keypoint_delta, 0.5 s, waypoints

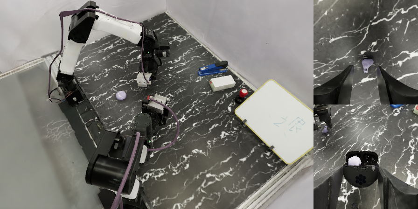R 15 721 459, 36 9 93, 93 5 -37, 50. L -34 800 678, 0 99 -15, -99 2 11, 33. Camera 831, 0 84 54, 100 0 0

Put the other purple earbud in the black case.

R498500501542502483462498514 L498515499501500500492501500
